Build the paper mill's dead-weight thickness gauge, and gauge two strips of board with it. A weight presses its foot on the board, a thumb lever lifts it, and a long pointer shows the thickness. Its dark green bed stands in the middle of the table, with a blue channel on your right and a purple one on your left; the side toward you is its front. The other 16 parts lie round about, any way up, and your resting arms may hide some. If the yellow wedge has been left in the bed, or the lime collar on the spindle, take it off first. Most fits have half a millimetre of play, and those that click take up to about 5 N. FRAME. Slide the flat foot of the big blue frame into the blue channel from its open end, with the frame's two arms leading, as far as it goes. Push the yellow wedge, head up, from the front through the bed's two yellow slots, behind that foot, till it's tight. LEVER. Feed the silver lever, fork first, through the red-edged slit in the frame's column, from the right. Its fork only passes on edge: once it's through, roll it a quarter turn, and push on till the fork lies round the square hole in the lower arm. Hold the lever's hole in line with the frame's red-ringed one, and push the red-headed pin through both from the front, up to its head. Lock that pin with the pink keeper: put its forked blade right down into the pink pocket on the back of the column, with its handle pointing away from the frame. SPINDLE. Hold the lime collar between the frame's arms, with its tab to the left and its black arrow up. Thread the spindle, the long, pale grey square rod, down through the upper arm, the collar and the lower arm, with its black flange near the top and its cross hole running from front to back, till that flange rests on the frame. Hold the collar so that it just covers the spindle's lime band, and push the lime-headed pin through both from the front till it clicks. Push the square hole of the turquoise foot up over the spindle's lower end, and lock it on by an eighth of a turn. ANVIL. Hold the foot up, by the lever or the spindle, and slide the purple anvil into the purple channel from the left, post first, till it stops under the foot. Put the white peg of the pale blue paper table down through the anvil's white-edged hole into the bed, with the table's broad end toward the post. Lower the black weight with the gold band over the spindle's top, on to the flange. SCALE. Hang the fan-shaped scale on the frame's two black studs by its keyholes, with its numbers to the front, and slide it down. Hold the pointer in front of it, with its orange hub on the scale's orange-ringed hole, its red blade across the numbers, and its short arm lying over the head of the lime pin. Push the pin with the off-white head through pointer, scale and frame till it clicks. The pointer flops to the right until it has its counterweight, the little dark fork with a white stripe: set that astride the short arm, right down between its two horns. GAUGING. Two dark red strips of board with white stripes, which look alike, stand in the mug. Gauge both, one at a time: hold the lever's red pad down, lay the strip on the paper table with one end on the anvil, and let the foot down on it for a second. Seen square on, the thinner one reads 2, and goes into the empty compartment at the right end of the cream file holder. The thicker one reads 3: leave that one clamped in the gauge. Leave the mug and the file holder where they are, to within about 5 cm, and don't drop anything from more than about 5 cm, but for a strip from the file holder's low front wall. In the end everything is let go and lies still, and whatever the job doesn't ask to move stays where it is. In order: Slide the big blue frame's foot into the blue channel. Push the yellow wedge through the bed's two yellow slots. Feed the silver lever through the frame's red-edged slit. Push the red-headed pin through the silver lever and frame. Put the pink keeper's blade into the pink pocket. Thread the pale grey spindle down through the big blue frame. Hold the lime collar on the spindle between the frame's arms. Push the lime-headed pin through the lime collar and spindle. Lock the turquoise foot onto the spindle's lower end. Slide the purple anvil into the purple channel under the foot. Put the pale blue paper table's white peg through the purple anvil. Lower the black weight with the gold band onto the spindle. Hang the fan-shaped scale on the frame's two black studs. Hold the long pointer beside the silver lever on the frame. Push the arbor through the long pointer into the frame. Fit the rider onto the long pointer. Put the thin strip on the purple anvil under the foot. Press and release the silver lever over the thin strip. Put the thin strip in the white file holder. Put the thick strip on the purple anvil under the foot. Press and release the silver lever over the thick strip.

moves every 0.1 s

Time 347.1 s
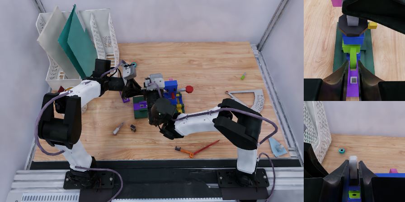C558 R499676389493486599600501507012 L494696386596527513513501401010

R500506501
R500503501
R500502501
hold
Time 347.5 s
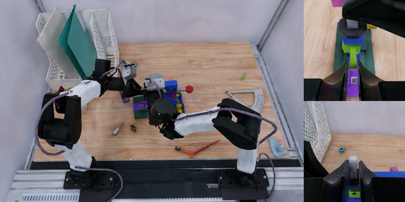C558 R499677389494486599600501507012 L494696386596527513513501401010

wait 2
R501500501500501500514
R501500500500501501510
R503499493500502501509
R507487485504502506500
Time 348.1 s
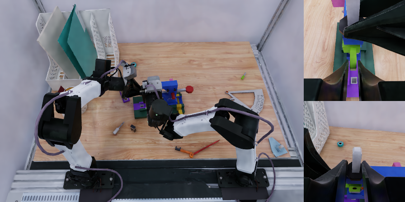C558 R499681389492490599600497507022 L494696386596527513513501401010

R509481486504503507500
R509482482504503506500
R509482482503503505500
R509483481503503504500
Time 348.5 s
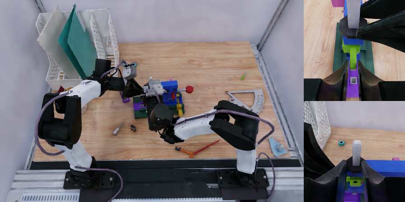C558 R499682385491489599600498508022 L494696386596527512513501401010

R509483482503503504500
R510482486503504505500
R512481490503504506500
R511473494504505509500
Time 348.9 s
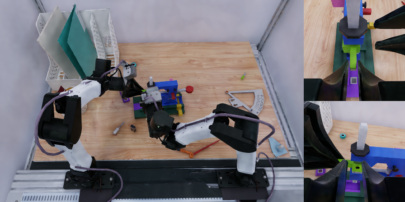C558 R498686380488491599599493511021 L494695386596527512513501401010

R510471494505504510500
R509469495505504510500
R510468497505504511500
R510466499505505512500
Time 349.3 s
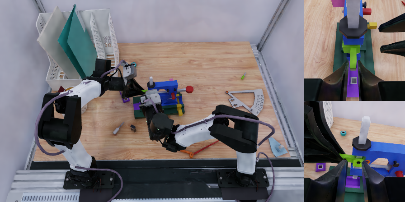C558 R498687378487492599599491512021 L494695386596527512513501401010

R511465501505505512500
R511464501506505512500
R510464501506505512500
R510464501506505512500
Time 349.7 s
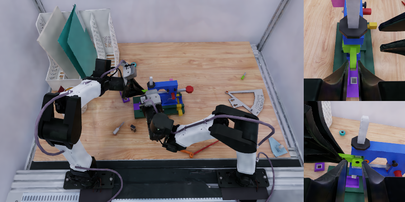C558 R499687378489492599599490511021 L494695386596527513513501401010

R509465501505504513500
R507466501505503513500
R504472501505502512500
R501482501504501509500
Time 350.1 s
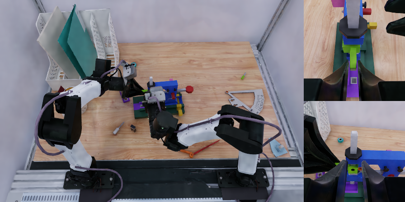C558 R501680378493488599600498507021 L494695386596527513513501401010

R498492501502500505500
R497497501
R497500501
R497501501
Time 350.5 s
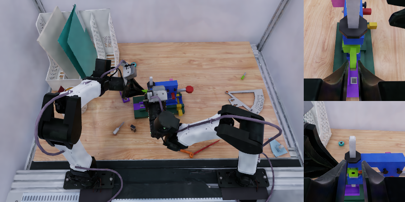C558 R502678378494486599600501506021 L494695386596527513513501401010

R497502501
R497503501
R498503501
R498504501
